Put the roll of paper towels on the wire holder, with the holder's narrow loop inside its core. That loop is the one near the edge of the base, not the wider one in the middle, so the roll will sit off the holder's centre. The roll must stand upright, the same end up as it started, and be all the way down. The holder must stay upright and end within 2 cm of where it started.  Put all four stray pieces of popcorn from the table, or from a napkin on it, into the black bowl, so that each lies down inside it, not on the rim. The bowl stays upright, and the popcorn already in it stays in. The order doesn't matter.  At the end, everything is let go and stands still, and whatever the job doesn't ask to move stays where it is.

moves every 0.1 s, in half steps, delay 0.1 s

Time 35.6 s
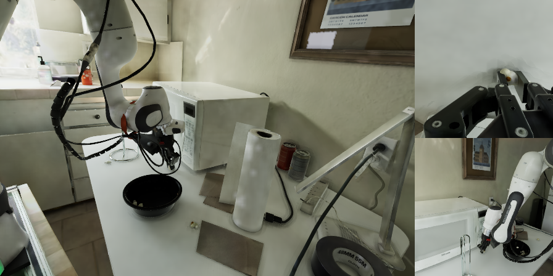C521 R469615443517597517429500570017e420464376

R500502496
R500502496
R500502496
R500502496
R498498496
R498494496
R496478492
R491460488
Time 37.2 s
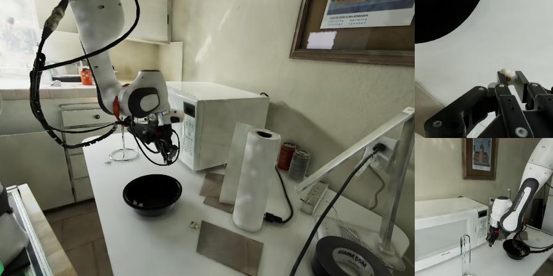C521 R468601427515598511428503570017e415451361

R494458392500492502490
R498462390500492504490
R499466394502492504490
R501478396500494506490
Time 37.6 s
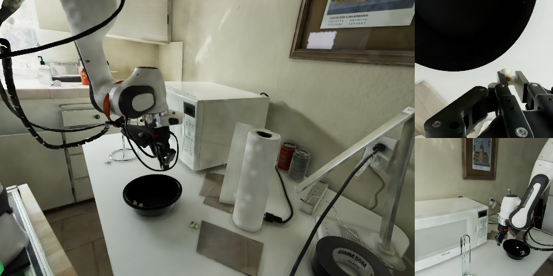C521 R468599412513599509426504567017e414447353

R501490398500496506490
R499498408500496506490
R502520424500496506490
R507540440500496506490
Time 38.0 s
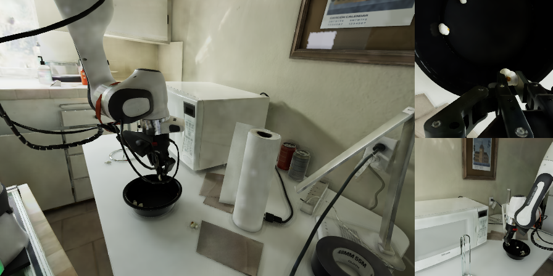C521 R468601398508599506425502566017e415446348

R512552455
R517552471
R521544483
R522530493504498496490
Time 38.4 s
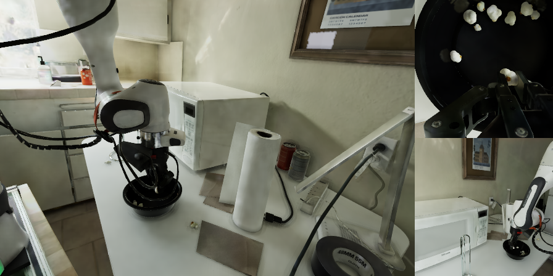C521 R467608390504600505424500565017e419448351

R524516501504498496490
R524502505506498494490
R524494507506498492490
R522490507506500492526
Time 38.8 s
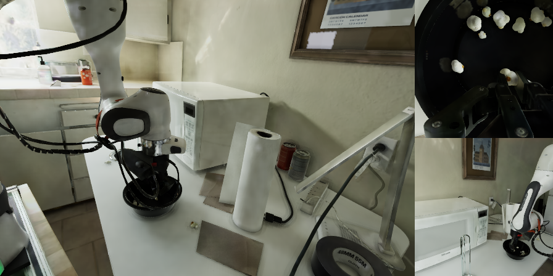C521 R467613389502600504424499565017e423451354

R520488505506500492526
R520488505506500494526
R520488505506500494517
R516490503504500494508
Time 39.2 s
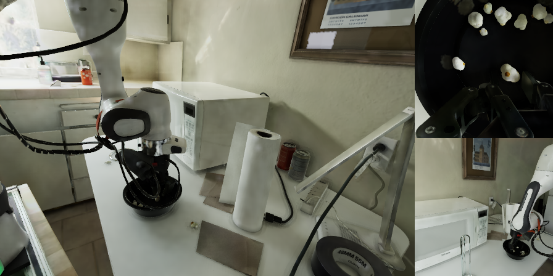C521 R468613390503600505424500565038e423451354

R510492501
R504494500
R500496500
R498496498
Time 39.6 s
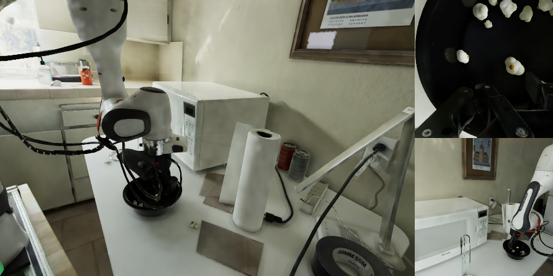C521 R470612390506600506424500565042e423451353

R498496498
R498496498
R498496498
R498478498
R498460498
R494414498
R486374499
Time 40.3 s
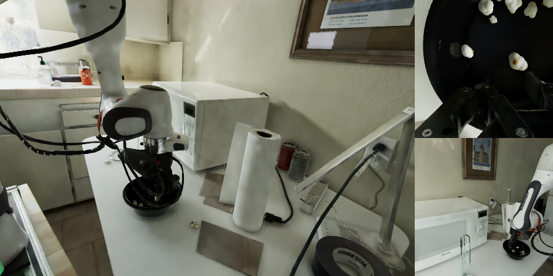C521 R472610390507600506423502563042e422449351

R480390499502504506500
R474422497502504506500
R472462493502504506500
R476490493498504506500
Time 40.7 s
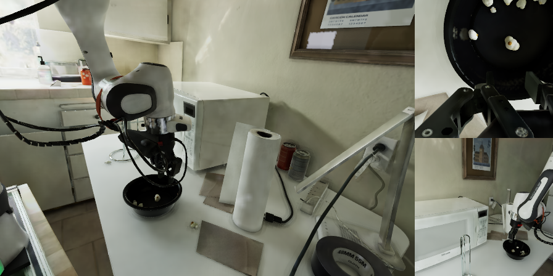C521 R473595391508599507422501563042e413443340

R480502495496504504500
R486504497496504504500
R490502499
hold
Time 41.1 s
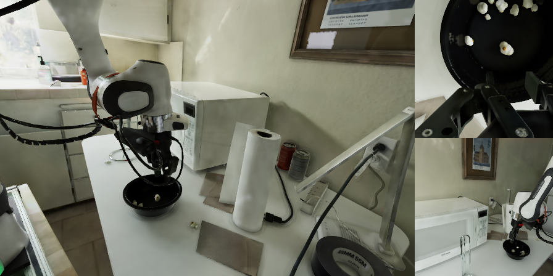C521 R470595390506600507423501564042e412443338

hold
hold
R502498502
R502496502
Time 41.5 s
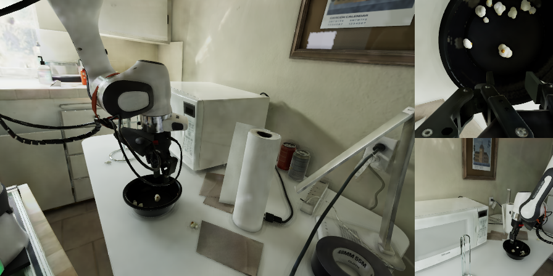C521 R470595390506600506424500565042e412443338

R502496502
R502498502
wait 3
R497500512e500502506
R480502543498496502500e499504518
R453504589498494502500e496508538
R415508639496492502500e493512560
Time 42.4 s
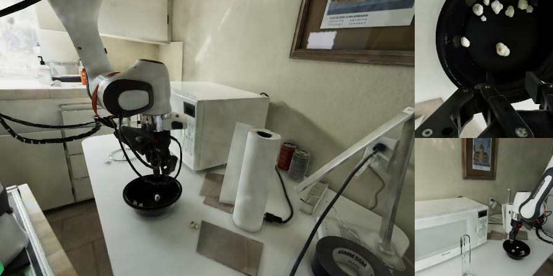C521 R469595392505600506423500564042e411443338

R373514677494490502500e486518585
R334526695492488504500e479526605
R300536695490488505500e472532616
R355536636492492502500e481528595
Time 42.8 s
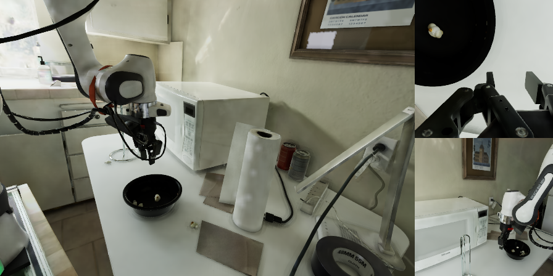C521 R449593416503600506420499560042e407443345

R340540620490494503500e475532593
R331540605490494503500e470532588
R309538598490494505500e462534584
R312536584492494504500e460532576
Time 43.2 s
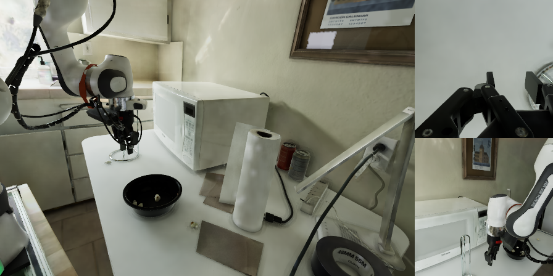C521 R422595435502600502417500556042e403446355

R357534557494496504500e469528562
R422532532e484522547
R473528515
R496524508
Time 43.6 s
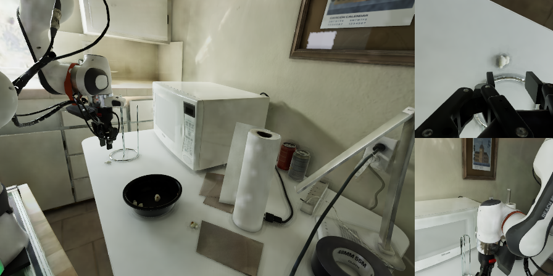C521 R400597443500600501415500553042e397448361

R500520504
R500520504
R498518504
R496514504
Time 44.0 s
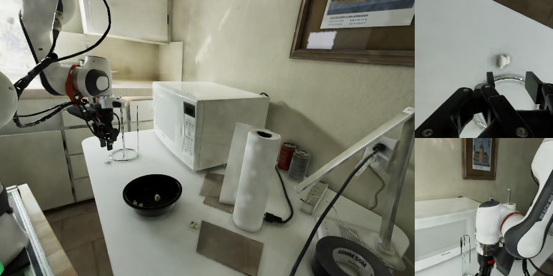C521 R401598443500600500416500554042e398449362

R494508504
R492502502
R494498500
R496496500
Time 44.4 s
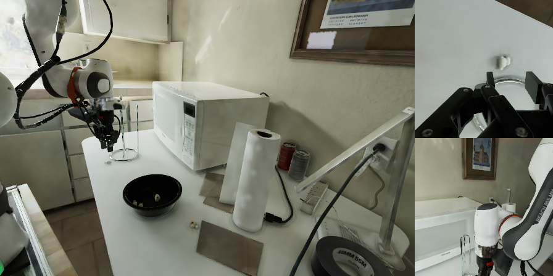C521 R401600444500600499416501554042e398450364

R500496498
R500496498
R502496498
hold
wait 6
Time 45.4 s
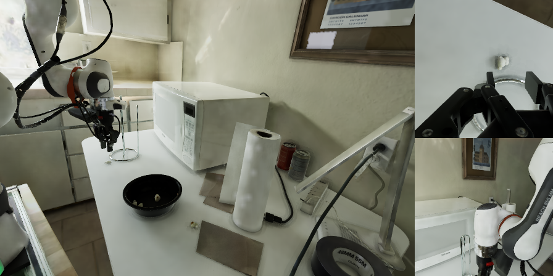C521 R400600444500600499416500554042e398450364

hold
R500500496
R500502496
R500502496
hold
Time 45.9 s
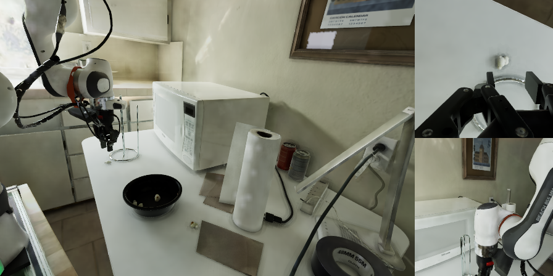C521 R400600444500600499416500554042e398450364

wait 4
R496522500
R494542500
R494542500
R494550502
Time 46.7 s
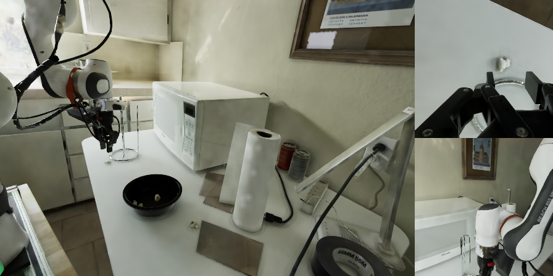C521 R400601443500600500416500554042e398450364

R494552506
R494554508
R497552510
R497544510
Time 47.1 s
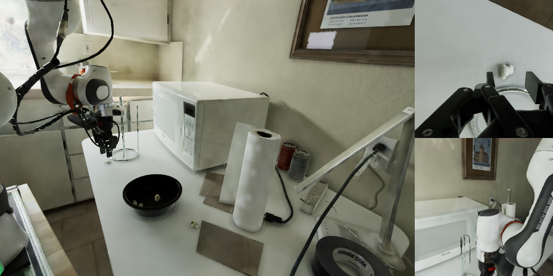C521 R400606442499600500416500554042e398452368

R497540512
R497536514
R497534516
R497536516
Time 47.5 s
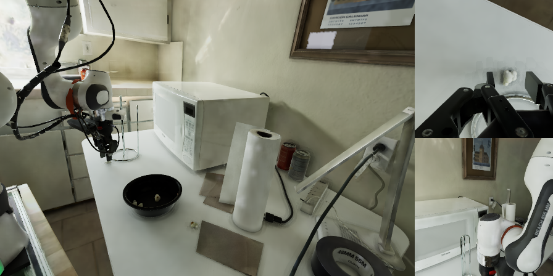C521 R400610442499600500416500554042e398454371

R497536518
R497534518
R497530518
R497526518
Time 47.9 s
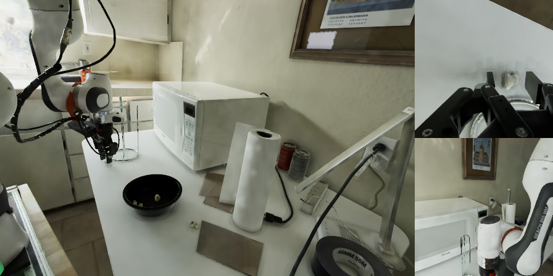C521 R400612441499600500416500554042e398456372

R497522518
R497520518
R497518518
R497518516
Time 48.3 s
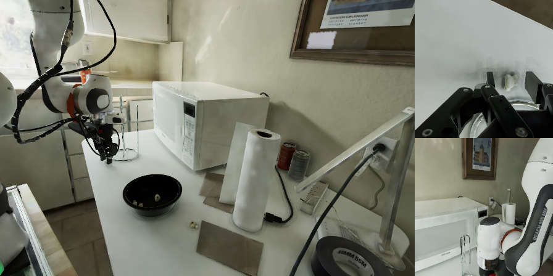C521 R400613442499600500416500554042e398456373

R497516514
R499514510500500498460
R498508506500500498460
R498502502500500498461
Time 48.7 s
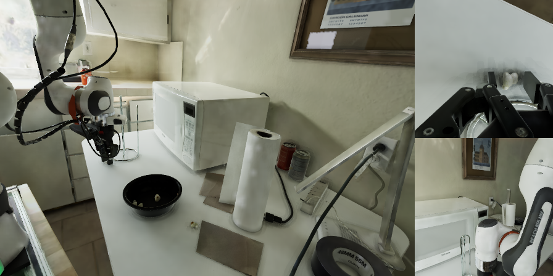C521 R400615444499600500416500554034e398458375

R500498498500500498470
R500500496498500498480
R502500496498500498488
R504500496498500498488
